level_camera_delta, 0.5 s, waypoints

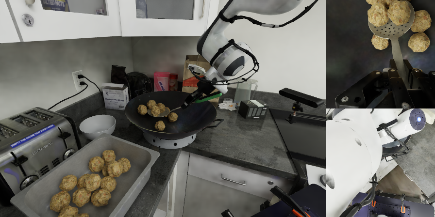R 107 335 680, -62 78 11, 49 27 83, 17. Camera 492, 0 46 89, 100 -1 0

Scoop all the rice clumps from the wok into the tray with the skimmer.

R510467479504495504483
